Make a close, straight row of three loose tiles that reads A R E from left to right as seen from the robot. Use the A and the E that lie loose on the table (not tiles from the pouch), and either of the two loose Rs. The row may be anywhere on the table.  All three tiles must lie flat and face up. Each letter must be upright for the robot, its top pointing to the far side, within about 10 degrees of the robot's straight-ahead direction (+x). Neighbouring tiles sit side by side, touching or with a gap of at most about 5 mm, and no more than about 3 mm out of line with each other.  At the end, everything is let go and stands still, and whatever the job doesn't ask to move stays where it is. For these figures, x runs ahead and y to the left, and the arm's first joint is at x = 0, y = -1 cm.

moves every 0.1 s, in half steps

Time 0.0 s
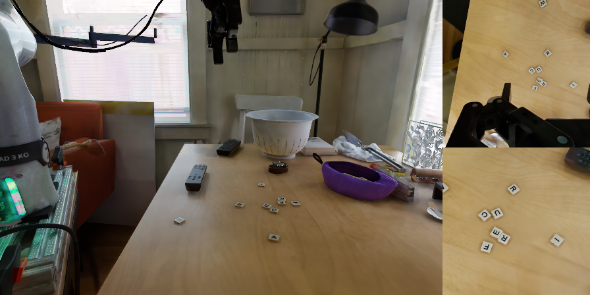C516 R498499401509597478469524592087e380407379

R505510502504508500460
R510518502509514500460
R528550506517540498460
R543578509521562493460
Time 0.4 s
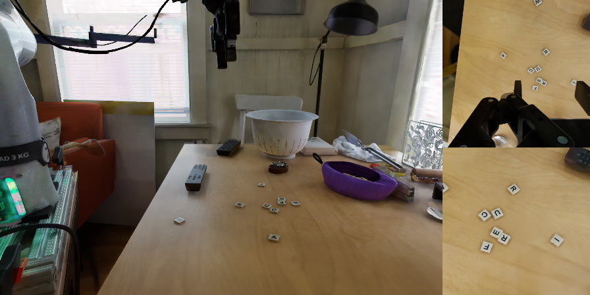C516 R499502402508598481479521595060e383407380

R558606508523582493467
R566622511521594493477
R572630513522600495487
R574630513521604496500
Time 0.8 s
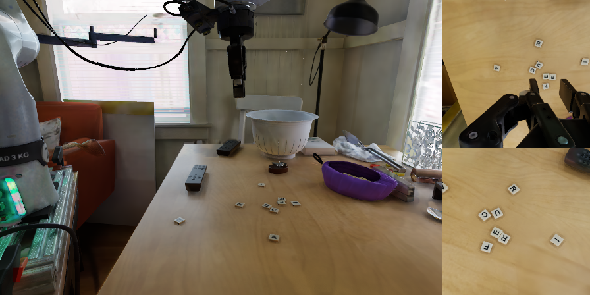C516 R507519403505599488523510597032e396407383

R580626515520604499500
R582622516520604499500
R585622517519606502500
R586624514517606502500
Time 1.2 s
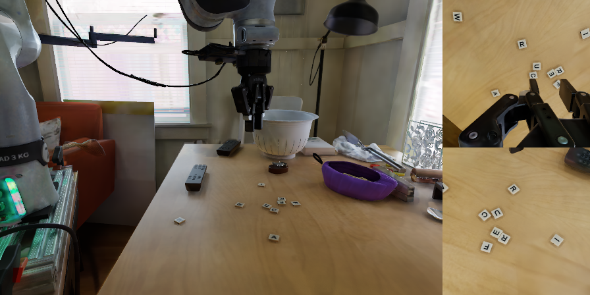C516 R515538405501600496568502573032e414411386

R588624513513606503500
R590626512507606501500
R586626514504602500500
R582628516502598499500
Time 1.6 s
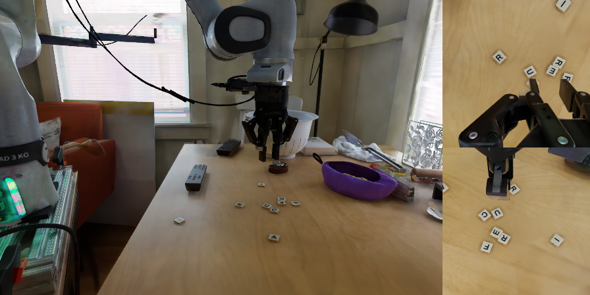C516 R525556405500600500596501530032e432419390

R572624517502582499500
R564618514500568500500
R550598510500546500500
R540578508502532499500
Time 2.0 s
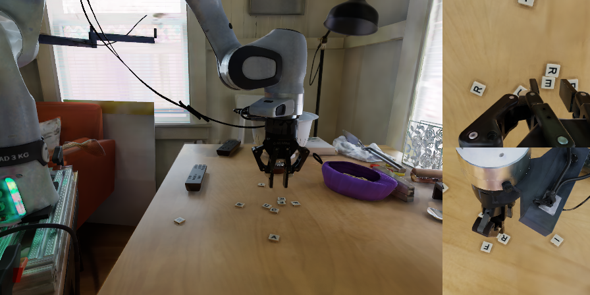C516 R531573407499600500600501499032e444429394

R530550507501518497500
R522526504501512497500
R518508504501508497500
R516500505
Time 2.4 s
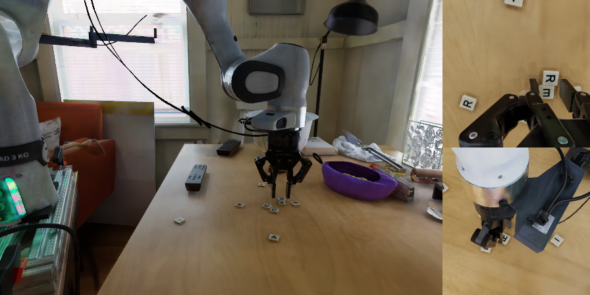C516 R533578407499600500600501494032e448433395

R513496504
R513498504
R511498503
R508500503
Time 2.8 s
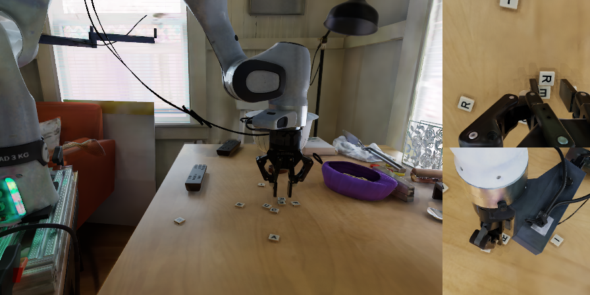C516 R534578407500600500600500493032e448433395

R505500502
hold
hold
hold
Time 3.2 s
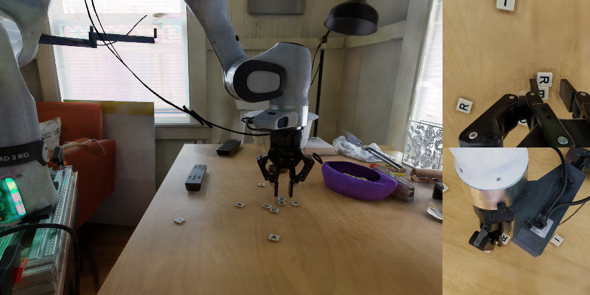C516 R534578407500600500600500492032e449434396

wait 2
R500504504
R500508509
R501512511
R501514511
R501516511
R501512506
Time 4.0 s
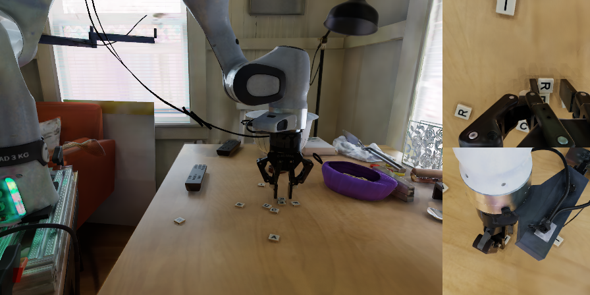C516 R534580409500600500600500492032e449435397

R500510504
R501506502
hold
hold
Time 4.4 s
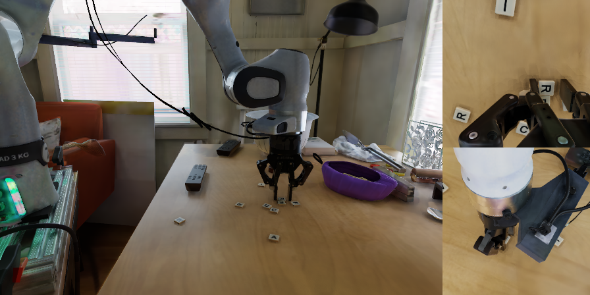C516 R535581409500600500600500492032e450436397

hold
hold
hold
R499502503
hold
R501504502
R501504502
R501506502
R501506502
R501506502
R501508502
R501510502
R501512502
R501512502
R499514503
R499516503
R499518503
R499518503
R499520503
R499522503
R499524503
R499524503
R500500500
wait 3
R500498500500500500475
R500498500500500500475
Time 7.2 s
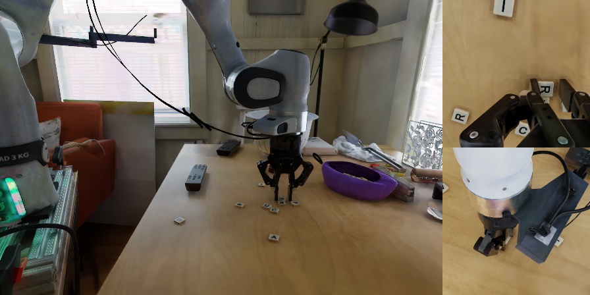C516 R535581409500600500600500492025e450436397

R500498500501500502477
R497498499501500502487
R497498499501500502490
R497498499501500502490
R497498499501500502490
hold
R497486499
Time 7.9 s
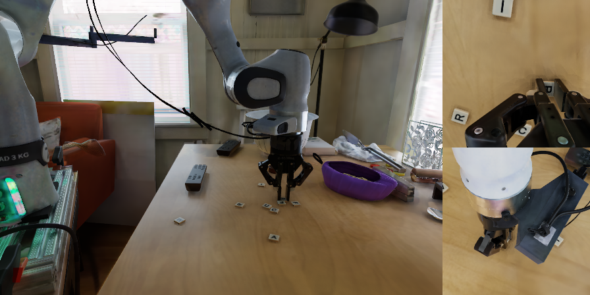C516 R535581409500600500600500491017e450436397

R497472499
R502458479498488501490
R508446458498478501490
R518450408498452501490
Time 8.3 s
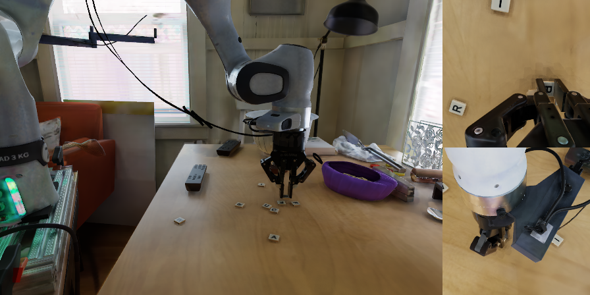C516 R537578407500600501600500496017e450435395

R527458365498432501490
R529474350498424501490
R528490353498426501490
R518504400496444502490
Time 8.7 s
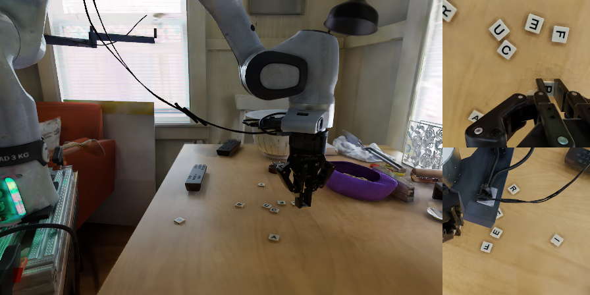C516 R541574385500600502596499528017e450434385

R511516443496460502490
R506526481496474502490
R504532500496482502490
R504528503496488500490
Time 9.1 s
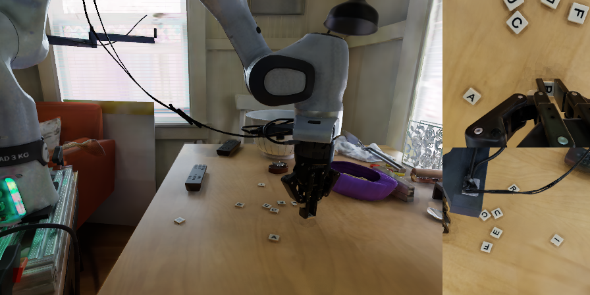C516 R542577381499600502593500538017e452436382

R505522497496490500490
R508516494495492498490
R509512491495492498490
R509508491494492497490
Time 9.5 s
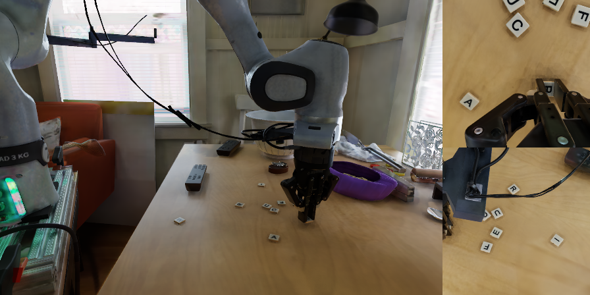C516 R541580382498600502592501539017e453437382

R507508492495492496490
R507506492495494496490
R507504492495494496490
R505504493496494497490
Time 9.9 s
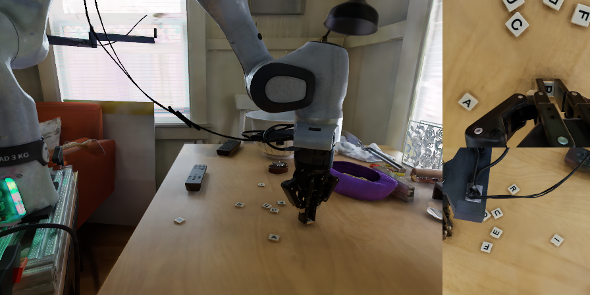C516 R542580381499600502592501539017e454438382

R505502493496494497490
R505502493496494497490
R503502494
R500502496
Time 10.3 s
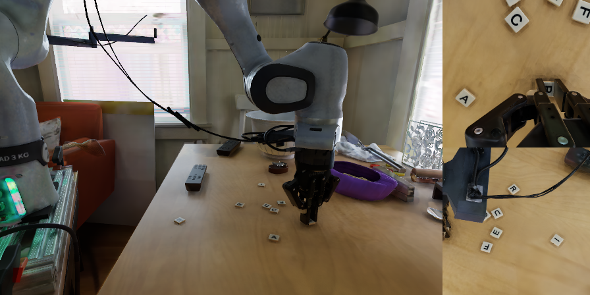C516 R543580381500600501591500541017e454438382

hold
hold
hold
hold
R498498501500500500515
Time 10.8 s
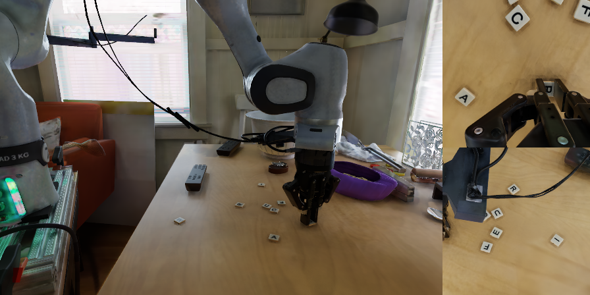C516 R543581381500600500591500542017e454438382

R498498501500500500515
R498498501500500500515
R498498501500500500508
hold
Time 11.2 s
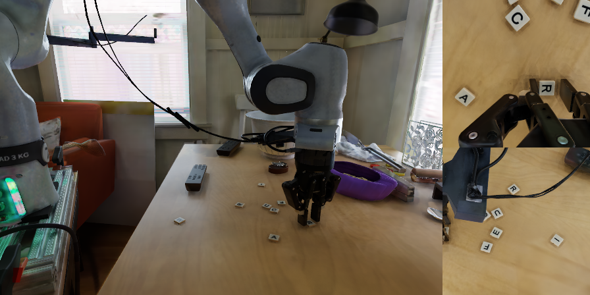C516 R543580381500600500591500542032e454438382

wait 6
R498484501
R498468501
R483454489498484501500
R465444480498468501500
R422450454499430503500
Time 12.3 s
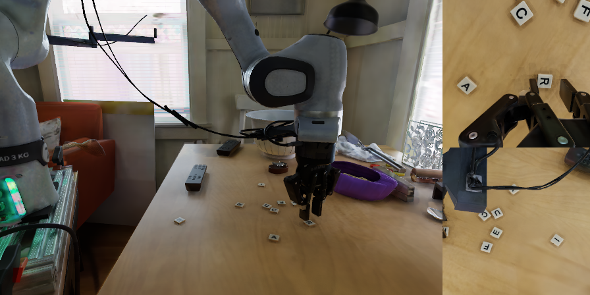C516 R542576379501600500586499551032e451435381

R387460434500400504500
R376476429500392504500
R377486431501396502500
R407496456502422499500
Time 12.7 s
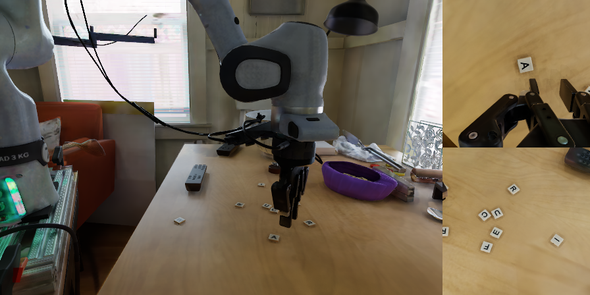C516 R527574368499600499550501586032e444428374

R437502478502448499500
R467512497502472499500
R487520505500486500500
R496522505499492498500
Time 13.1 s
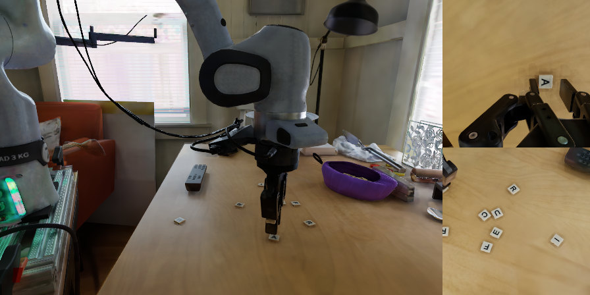C516 R520576366499600500535501594032e441426372

R501526502
R504524500
R506518499
R508512498
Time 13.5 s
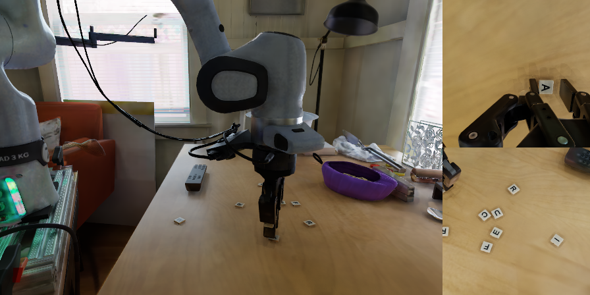C516 R520578367500600500534500594032e442427372

R508508498
R508506498
R508506498
R508506498
R508506498
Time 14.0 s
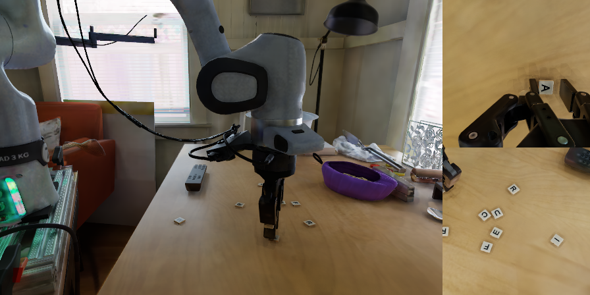C516 R520578367500600500534500594032e443427371

R508504498
R505502497
R504500498
hold
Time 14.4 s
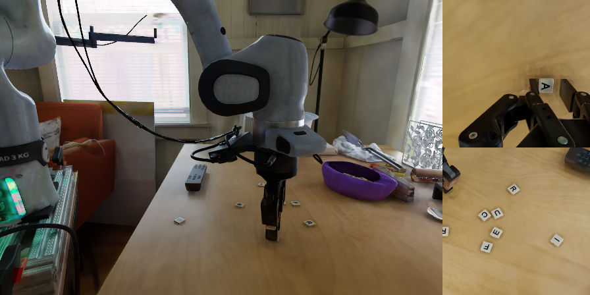C516 R521579367500600500534500594032e443428371

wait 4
R498504501
R498508501
R498510501
R501512502
R503512501
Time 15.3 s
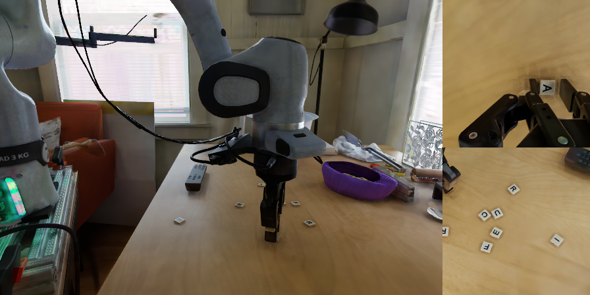C516 R520580367499600500534501594032e444428371

R504510503
R504508503
R504504503
R503502501
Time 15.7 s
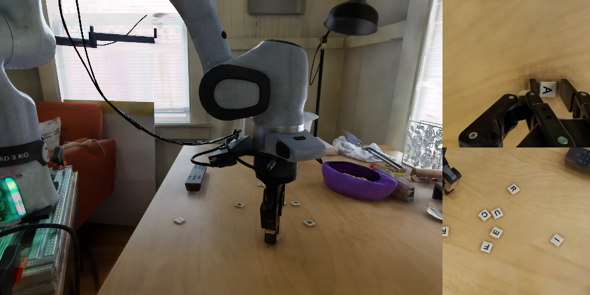C516 R521581367499600500533501594032e444429371

R504500500
hold
hold
R501502502500502500475
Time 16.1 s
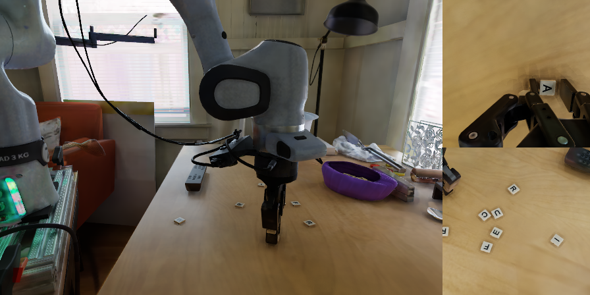C516 R521581367500600499533501594031e445429371

R500502500500502500475
R500502500500502500477
R500500500500502500487
R500500500500500500490
